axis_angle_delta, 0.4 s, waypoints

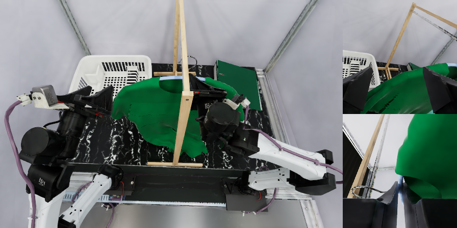R 236 -12 491, 100 8 2, 1 13 -99, 7. L 178 260 501, 95 -17 25, -26 -87 41, 86. Camera -135 45 918, 50 0 -87, 3 -100 2

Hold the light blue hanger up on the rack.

right position: 0.0 0.1 -0.1; rotation: -0.60 -0.26 -0.76 0.4; gripper: 0.0
left position: 0.0 0.0 0.0
